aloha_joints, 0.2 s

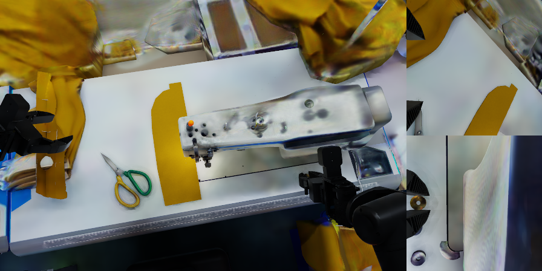R joints 59 -57 -63 -127 -93 69 -17, 281 -486 26, 41 0 -91, 0 -100 0, 19. L joints -61 57 -44 -112 53 73 -31, 516 190 140, 35 -50 -79, -82 -57 0, 80. Camera 187 -150 955, 29 -5 -96, -17 -99 0
[-1.073, 0.998, -0.762, -1.963, 0.920, 1.278, -0.537, 0.85, 1.036, -1.001, -1.091, -2.212, -1.624, 1.212, -0.299, 0.20]

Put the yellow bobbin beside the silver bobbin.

[-1.073, 0.998, -0.762, -1.963, 0.920, 1.278, -0.537, 0.85, 1.073, -1.007, -1.083, -2.216, -1.614, 1.169, -0.295, 0.00]
